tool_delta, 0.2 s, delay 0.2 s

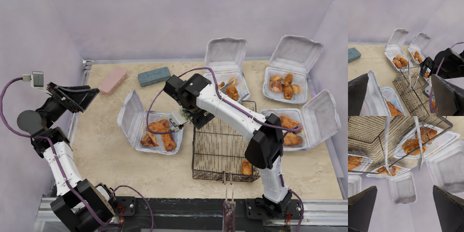R 88 775 498, 25 89 38, -58 -17 80, 81. L -301 609 457, 61 -13 78, 60 -57 -56, 87. Camera 986, -5 87 50, 100 5 0

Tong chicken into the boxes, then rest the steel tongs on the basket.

done
